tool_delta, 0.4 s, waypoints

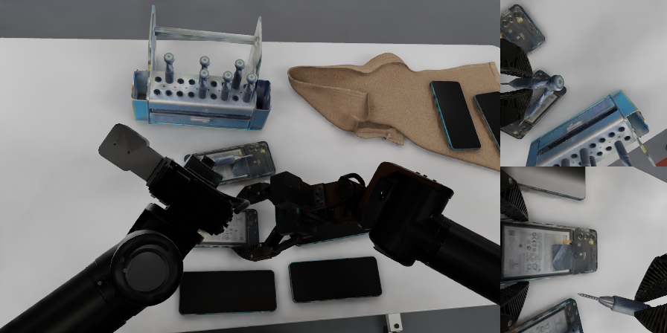R 102 887 258, -71 71 -2, -3 0 100, 74. L 20 774 310, 2 88 47, 52 -41 75, 13. Camera 889, 14 91 39, 99 -15 0

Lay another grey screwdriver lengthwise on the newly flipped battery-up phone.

R500500500500500500481 L457466510511475466487
